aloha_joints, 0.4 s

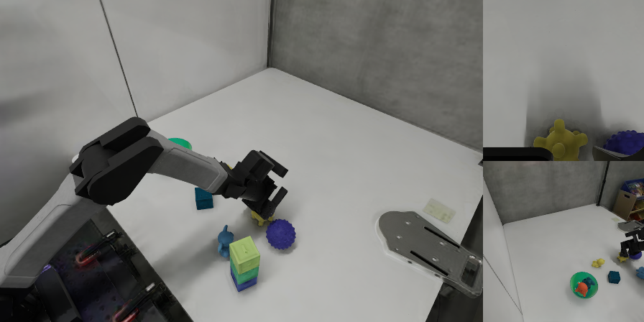R joints -13 146 98 0 -6 -6, 567 -115 67, 68 -5 -74, -8 -100 -1, 74. Camera 172 -414 721, 52 51 -69, 70 -71 0
[-0.223, 2.550, 1.710, 0.004, -0.101, -0.105, 1.00]

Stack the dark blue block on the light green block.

[-0.148, 2.303, 1.579, -0.081, 0.020, 0.030, 0.99]
